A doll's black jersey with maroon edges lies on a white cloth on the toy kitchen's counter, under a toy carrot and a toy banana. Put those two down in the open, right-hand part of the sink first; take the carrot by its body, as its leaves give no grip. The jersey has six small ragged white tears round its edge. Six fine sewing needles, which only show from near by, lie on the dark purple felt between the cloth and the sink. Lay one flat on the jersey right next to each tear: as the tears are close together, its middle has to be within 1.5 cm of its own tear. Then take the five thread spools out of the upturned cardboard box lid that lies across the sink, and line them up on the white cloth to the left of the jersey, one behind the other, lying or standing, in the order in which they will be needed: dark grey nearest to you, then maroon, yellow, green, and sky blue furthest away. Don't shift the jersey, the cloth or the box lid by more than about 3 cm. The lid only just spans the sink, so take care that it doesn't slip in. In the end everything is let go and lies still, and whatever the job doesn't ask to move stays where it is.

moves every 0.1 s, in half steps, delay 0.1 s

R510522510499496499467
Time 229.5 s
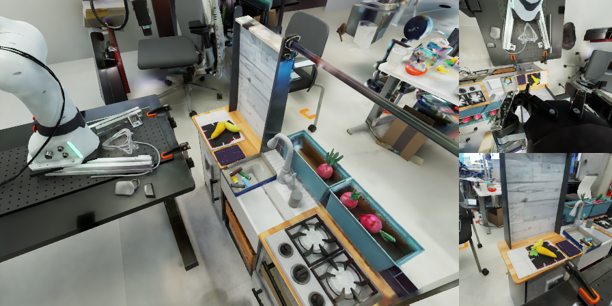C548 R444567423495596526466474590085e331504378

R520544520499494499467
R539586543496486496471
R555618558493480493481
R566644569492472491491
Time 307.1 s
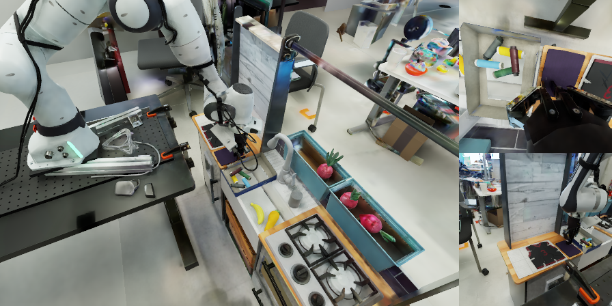C548 R510705428497600500442499581015e442550420

R508510506500492494486
R506508503499492496500
R506508500499492496500
R506508500499492496500
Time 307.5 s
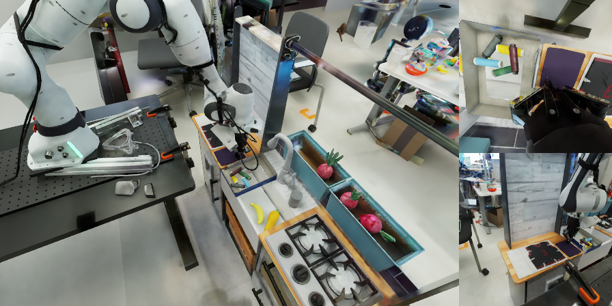C548 R510705429498600500442499581001e442549420

R506508500499492496500
R506508500499492496499
R506508500499492496499
R506508500499492496499
R506508500499492496499
R506508500499492496499
R506508500499492496499
R501496499499492496499
R496482496499492496499
R493460499499490496499
R492436500499490496499
R477422517499482496499
R463412534499474496499
R438422559500464497499
R419436575499456499499
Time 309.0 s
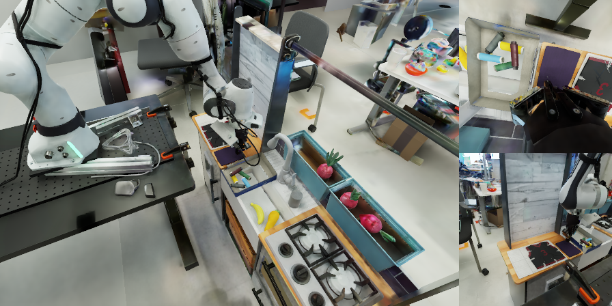C548 R510701432499600500438499578001e440546421

R411464580499452499499
R411488580499450496499
R423504565499456496499
R436510549499462496499
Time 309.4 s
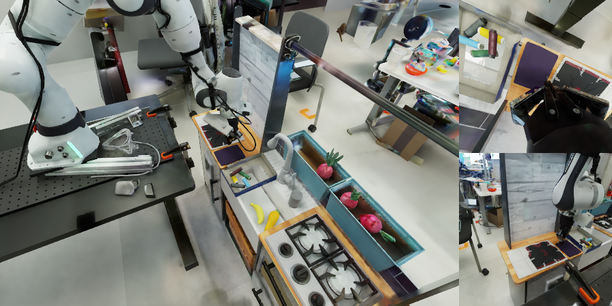C548 R499700445498600500424498565001e437542425

R460512525499472496499
R479512510500480494499
R492508500500486494499
R497504497500488494499
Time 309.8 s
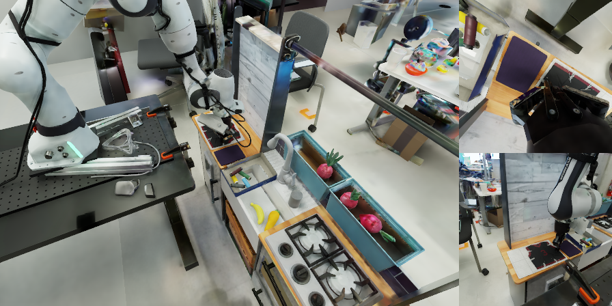C548 R493704450498600500418498557001e436544429

R500500500501490496499
R500504500501490496499
R500504500501490496499
R500502500501490496499
R500502500501490496499
R500502500501490496499
R500502500501490496499
R500502500501490496499
R500502500501492496499
R500502500501492496499
R500502500501492496516
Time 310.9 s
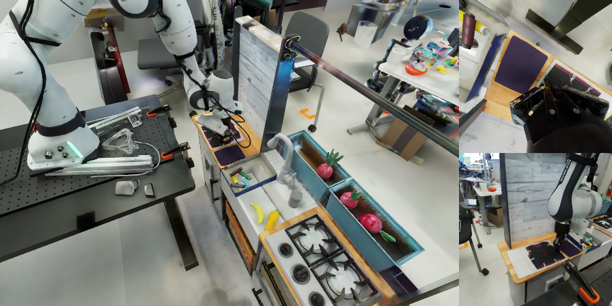C548 R493705450498600500417498556001e436544429

R500502500501492496516
R500504500500492497513
R496504501500490497500
R494502503500490497500
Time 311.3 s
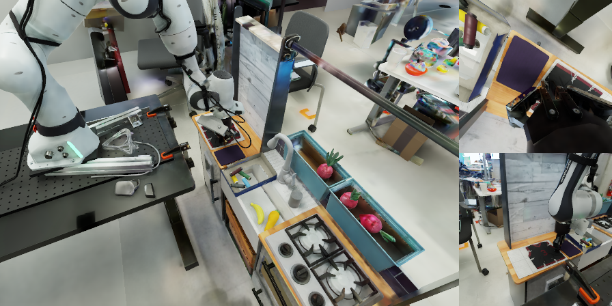C548 R494705449499600500417499556017e437544429

R494502503500490497500
R494502503500490497500
R494502503500490497500
R494502503500490497500
R494502503500490497500
R494502503500490497500
R492484503500490497500
R489466500500490497500
R489442500500490497500
R489416500500490497500
R493400484500494497500
R493392467499498499500
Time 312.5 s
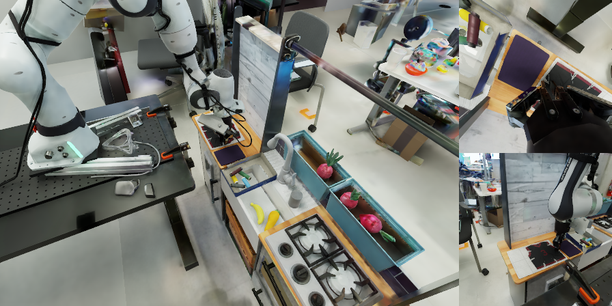C548 R495702450500600500417500556017e436543428

R502410419499510501517
R513430377499520501517
R526450339500530500514
R534460319504538499500
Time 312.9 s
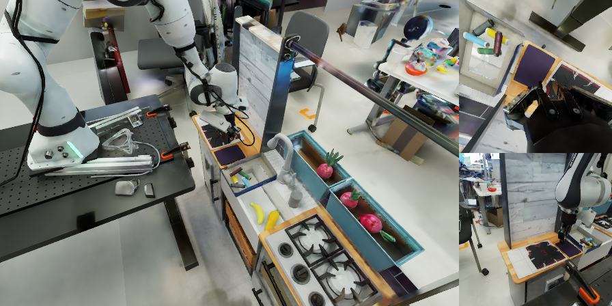C548 R499694440501600500422501562032e435537422

R533464329507536496500
R533464349510532493500
R529476393509524492500
R526490429507518493500
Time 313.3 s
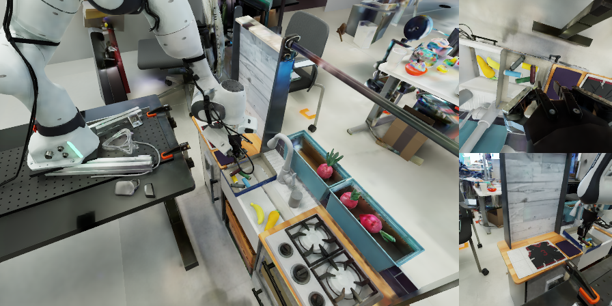C548 R505693411502600501437500577034e438536409

R517508469506508494500
R514528494503502494500
R511538509503498494500
R510542513503496494500
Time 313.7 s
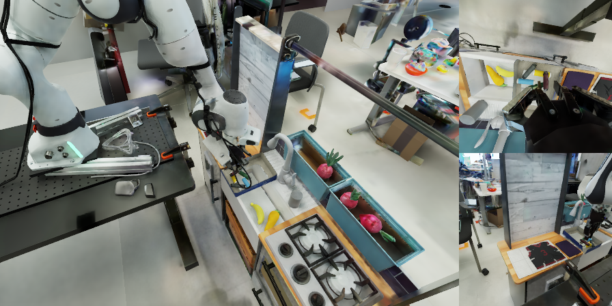C548 R507696403503600503443499582034e440538403

R511534511501496496500
R513526507500496494500
R516514507501496493500
R514506509501496493500
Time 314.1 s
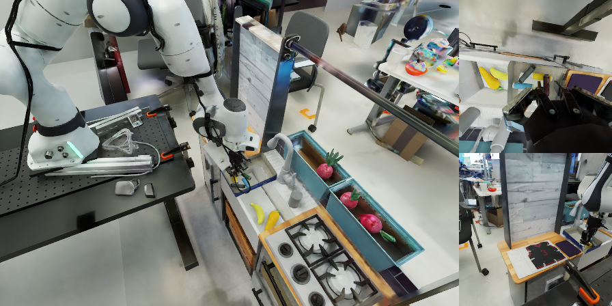C548 R507703404502600503443499582034e443544403

R510498507501496496500
R504494504501496496500
R504488504501496496500
R504486504501496496500
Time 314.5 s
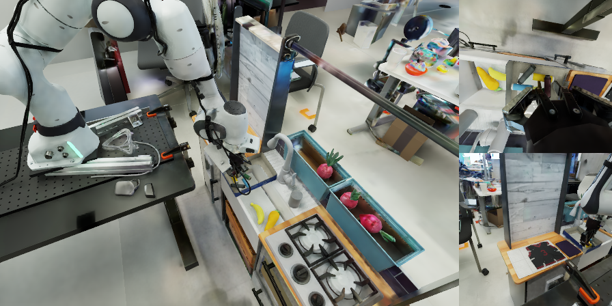C548 R508705404503600503443499582034e444547403

R506484503500496494500
R506484503500496494500
R504484504500496494500
R504484504501496496500
R501486504501494496500
R499486504
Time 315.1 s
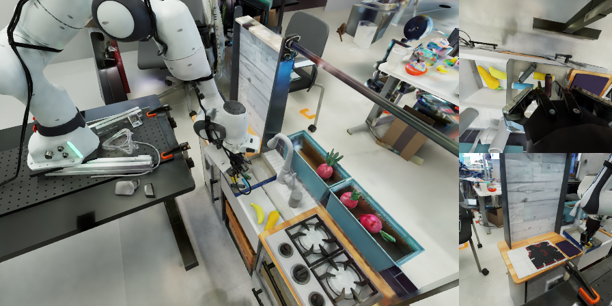C548 R509705405504600503443500582034e444547403

R496488501
R493490499
R493490499
R493490499
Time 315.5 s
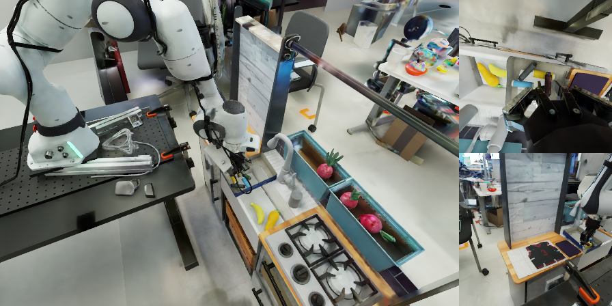C548 R509705405505600504441500581034e444546403

R494492500
R496496501
hold
hold
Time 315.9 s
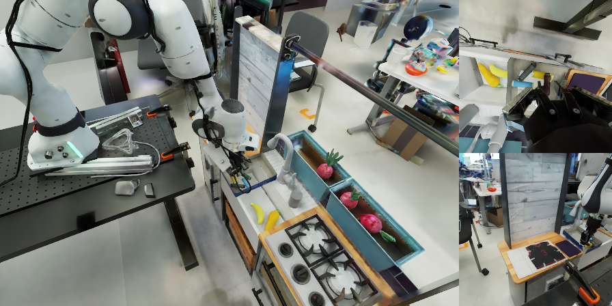C548 R508703405505600504441500581034e443545402

hold
hold
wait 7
R503502500500502500466
R503502500500502500466
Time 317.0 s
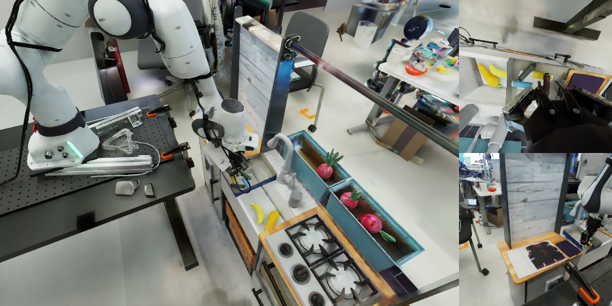C548 R508703405505600504441500581032e443545402

R503502500500502500470
R503502500500502500480
R503502500500500500486
R503502500500500500486
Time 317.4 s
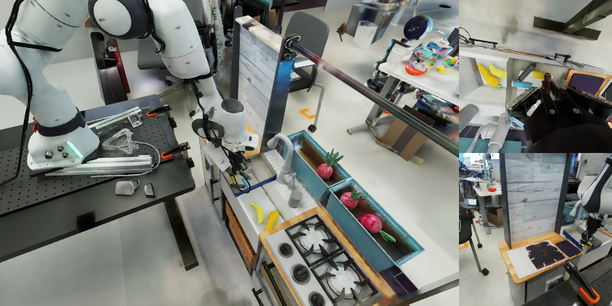C548 R508703405505600504441500581014e443545402

R503502500500500500486
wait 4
R497496500
R493492499
R493476499
R492460497
R490432499
R484406499
R469404520500490503490
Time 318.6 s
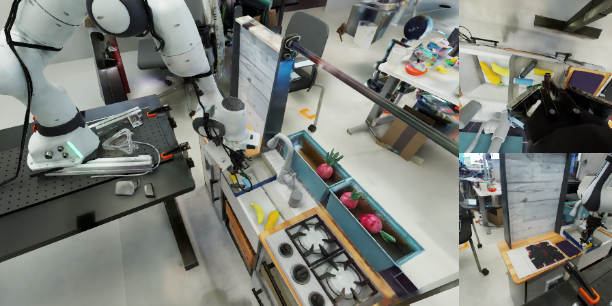C548 R510700405507600504441501581014e442543403

R452410542499480504490
R430436586496460504490
R415458624494444506490
R406476652491430506490
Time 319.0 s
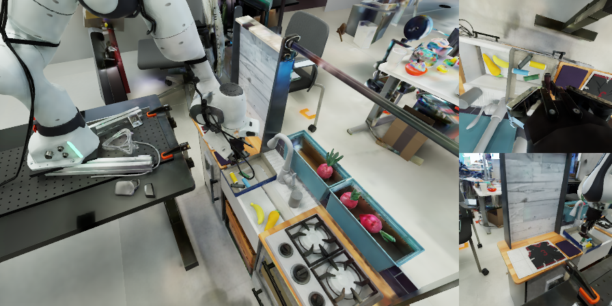C548 R508691412507600505434501575014e438535406

R405482662490424507490
R409484661489420506490
R413482657489420506490
R415482650490420507490
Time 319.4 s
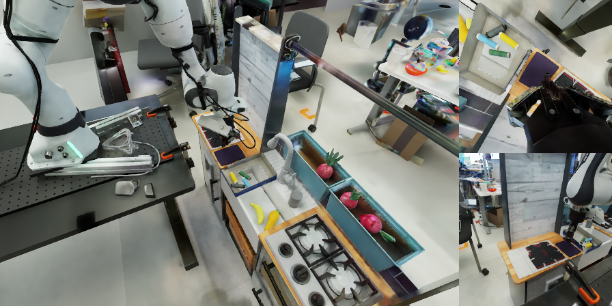C548 R496691440503600503412501547014e434533418

R418480644491420506490
R423480644493420504490
R429482647493420501490
R435490641494422500490
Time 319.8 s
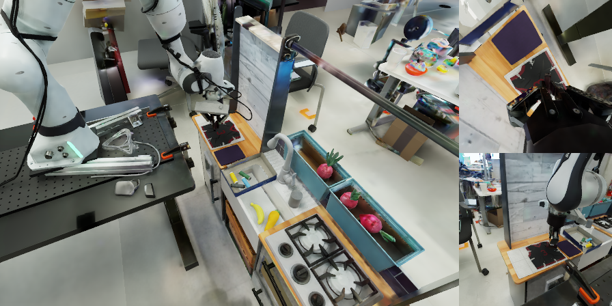C548 R484690465500600502400500510014e429532430

R439498637494426500490
R450526614494436500490
R463552593494444500490
R479568561494460500490
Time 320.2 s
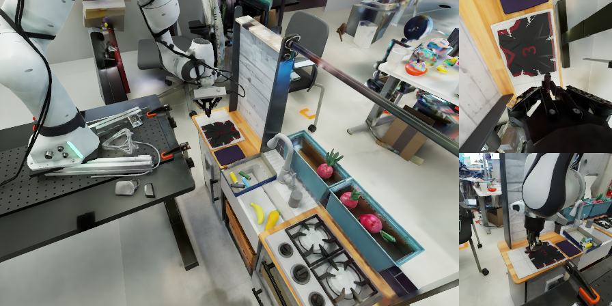C548 R474690488500600502403501476014e425534438

R491572537494470500490
R501562516496480501490
R508550506496486499490
R510536501496490499490
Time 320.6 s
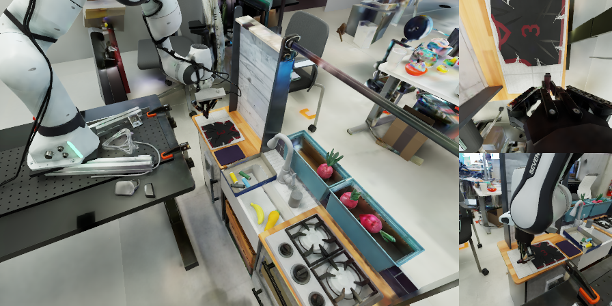C548 R470699494499600501407500464014e426542444

R508526500497492497490
R507520499497492497490
R508516497497492497490
R507514496497492497490
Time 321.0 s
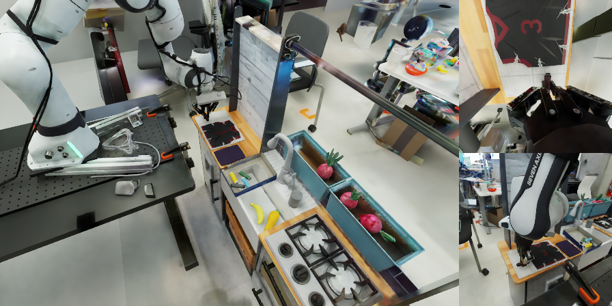C548 R471703494499600500407499464014e428546445

R507512496497492497490
R507510496497492497490
R507506496497492497490
R507504496497492497490
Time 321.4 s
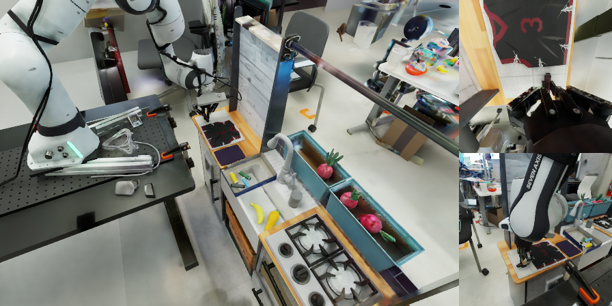C548 R471705495498600500407499464014e428547445

R506502494497492497490
R506502494497492497490
R504502496497494497490
R503502497
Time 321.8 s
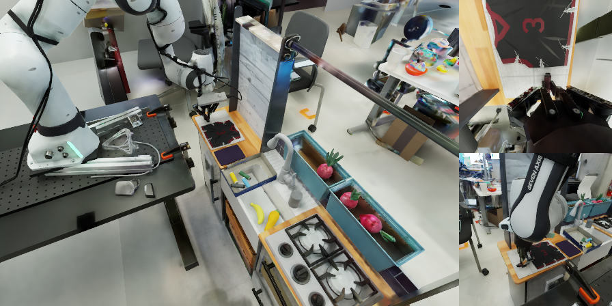C548 R471705494499600500408499462014e428547445

hold
hold
hold
hold
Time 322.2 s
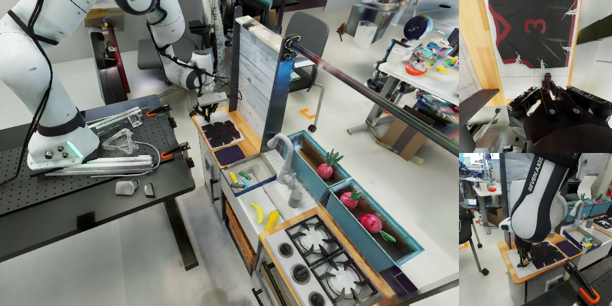C548 R472705494500600499408500460014e428547445

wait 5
R499496499
R499492499
R499492499501502501514
R499492499501502501510
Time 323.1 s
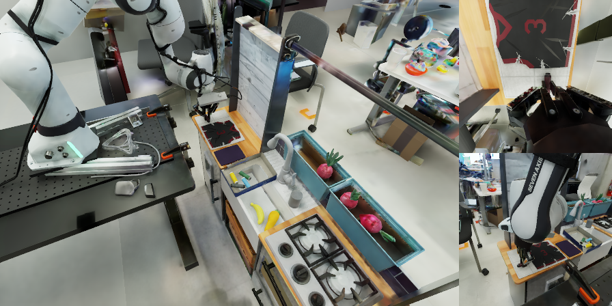C548 R472705494500600499408500460014e428547446

R499492499501502501510
R499492499
R499492499
R499492499
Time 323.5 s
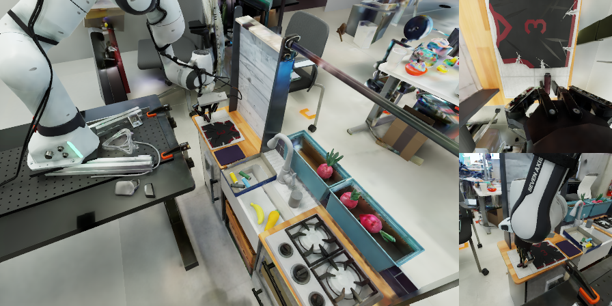C548 R472705494500600499408500460024e428547446

R499492499
R497492500
R494492500
R493494501
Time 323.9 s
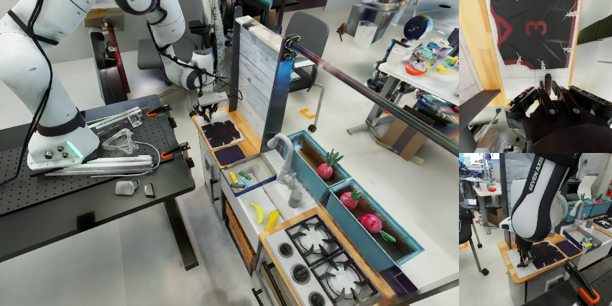C548 R472705494500600499408500461024e428547445

R493496499
R489484494
R489472491
R492450491
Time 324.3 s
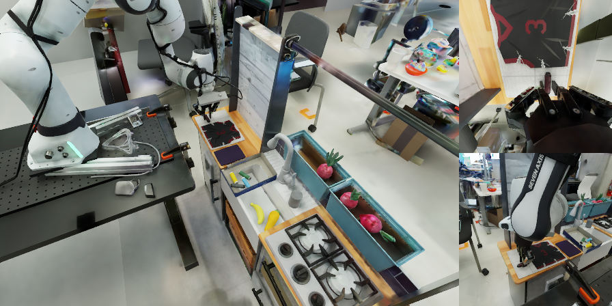C548 R472704494500600500408500461024e428546445

R494430491
R499418482497508500500
R503412469497518500500
R514430441499544501506
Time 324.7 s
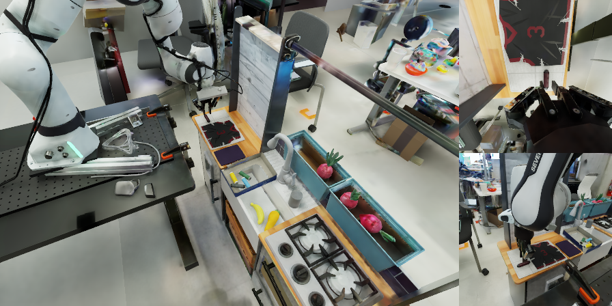C548 R473695494501600501408501462024e426540442

R526452415499568501506
R540476387497588503500
R551492373497602503500
R557500370499608501500
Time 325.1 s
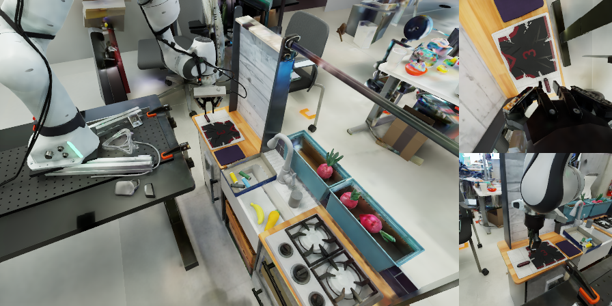C548 R477688482500600500400500495030e425532437

R558500374500612500500
R560500379500614497500
R561500380500614497500
R563500381499614496500
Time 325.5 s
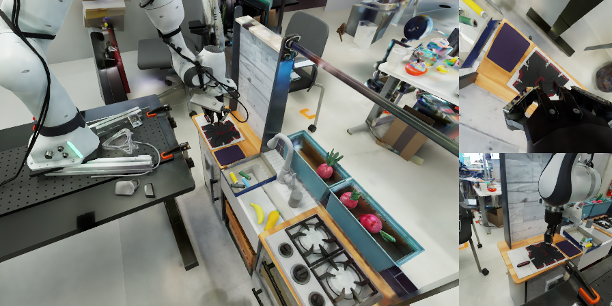C548 R486688462498600500413498550030e427531432

R564500383499614496500
R567500383499614496500
R567502383500614497500
R570504383500614497500
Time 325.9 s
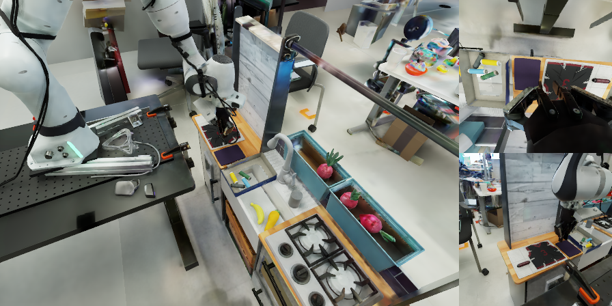C548 R495688443499600500456500590030e429531428

R574508384499614499500
R575512386500612500500
R578516389500610500500
R574522398500602500500
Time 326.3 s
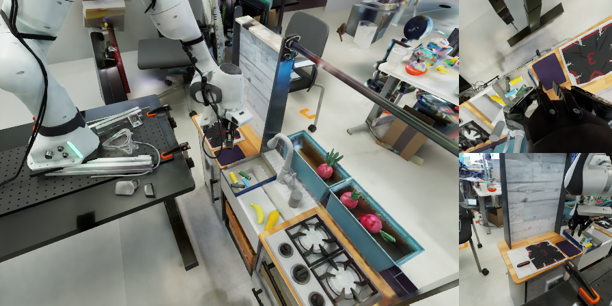C548 R503686424500600500513500599030e432532424

R571528407499594501500
R560548429499574501500
R552568448499558501500
R541582470499538501500
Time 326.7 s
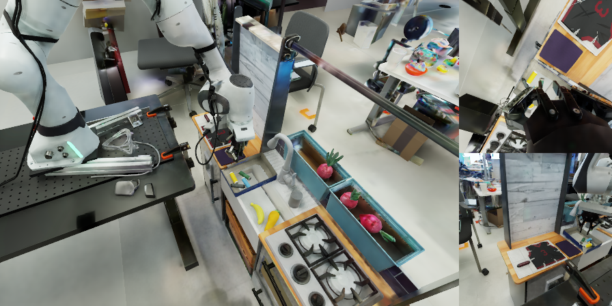C548 R510688409500600501556500583030e435536421

R534588483497524500500
R528582494499512499500
R527574501499506499500
R527562504
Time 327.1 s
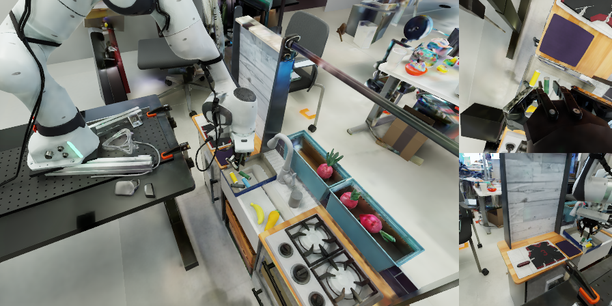C548 R511697406498600500566501575030e439544421

R528554503
R528546503
R530540502
R527534499
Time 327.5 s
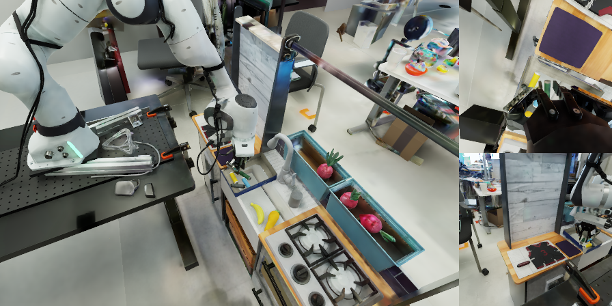C548 R512702406497600500566502575030e441549421

R524530496
R523526497
R521522499
R523520500
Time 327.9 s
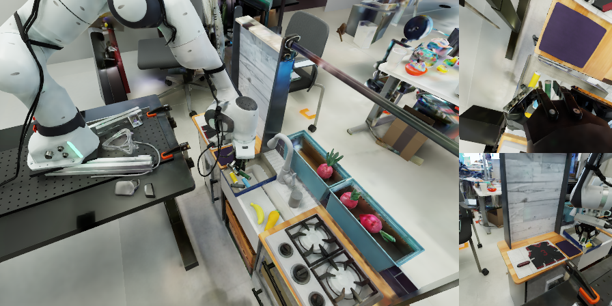C548 R512704406497600500566502575030e442551421

R521518501
R521518501
R517518500
R513514499
